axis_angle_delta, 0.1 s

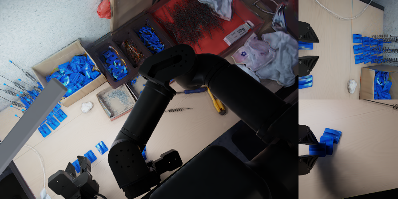R 194 61 36, 25 -3 -97, -94 23 -25, 22. L 319 219 72, 61 -1 -79, -1 -100 0, 29. Camera 173 17 943, 18 -15 -97, -63 -78 0

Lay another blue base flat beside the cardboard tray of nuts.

right position: 1.8 -1.0 1.4; rotation: 0.29 -0.04 -0.96 10.2; gripper: 1.1
left position: 0.0 0.0 0.0; gripper: 3.0
